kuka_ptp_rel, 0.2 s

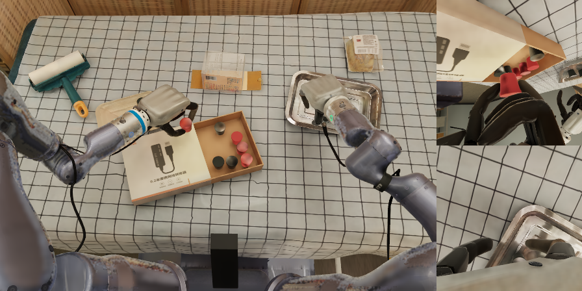R joints 19 -108 68 -97 -175 -41 30, 450 -194 83, -8 8 -99, 94 33 -5, 40, tips -3 93 120, -16 126 141, -25 79 102, -36 79 79, -53 78 71. L joints -65 -81 20 -91 63 67 10, 390 118 96, -26 -66 -70, 84 -51 17, 23, tips 32 94 112, 60 115 132, 54 77 86, 61 79 67, 72 81 52. Camera -3 -1 860, 41 4 -91, 7 -100 -2

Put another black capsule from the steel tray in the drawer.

R: PTP_REL {A1 0.01, A2 2.80, A3 1.58, A4 8.67, A5 4.03, A6 10.33, A7 -3.16}
R: GRIP(46.7)
L: PTP_REL {A1 -6.28, A2 -4.73, A3 -5.02, A4 1.73, A5 -9.46, A6 -4.11, A7 4.39}
L: GRIP(0.0)
